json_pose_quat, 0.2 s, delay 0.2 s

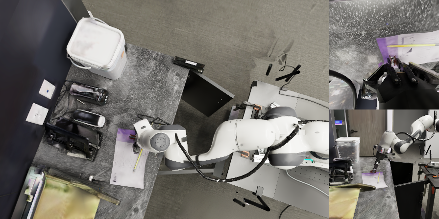R 832 267 40, 37 3 -93, -2 100 3, 24. Camera 676 287 1235, 6 -17 -98, -94 -35 0
{"arm": {"position": [0.832, 0.267, 0.040], "rotation": [0.190, -0.006, 0.982, 0.015], "gripper": 0.024}}

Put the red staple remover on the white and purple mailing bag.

{"arm": {"position": [0.832, 0.269, 0.029], "rotation": [0.186, -0.010, 0.982, 0.009], "gripper": 0.000}}
